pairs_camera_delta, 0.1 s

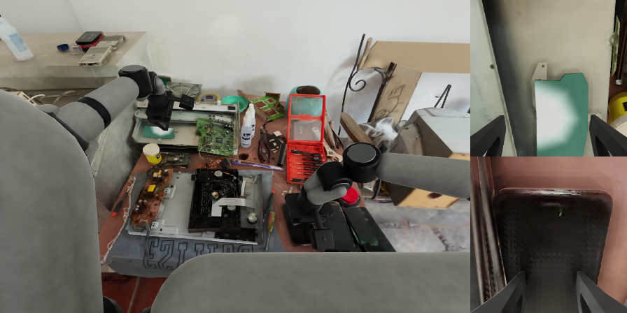R 179 177 580, 0 69 72, -100 6 -6, 36. L -239 -124 736, -1 52 85, -1 85 -52, 62. Base. Camera 556, 1 -69 -72

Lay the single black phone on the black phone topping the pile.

R: rotation rx=+0.0 ry=+0.0 rz=-0.1 grip=+1 | L: position x=-2 y=-7 z=-6 rotation rx=+0.1 ry=-0.2 rz=+0.0 grip=+2 | base forward=+0 left=+0 turn_left=+0.0
